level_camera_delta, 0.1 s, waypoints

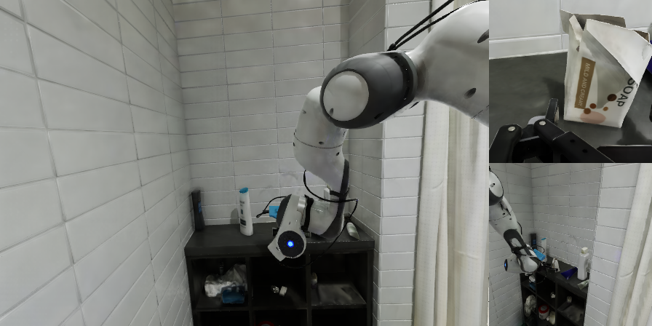R 174 409 800, 21 35 92, 97 1 -22, 88. Camera 740, -1 13 99, 100 7 0

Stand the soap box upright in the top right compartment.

R498511526500497499499
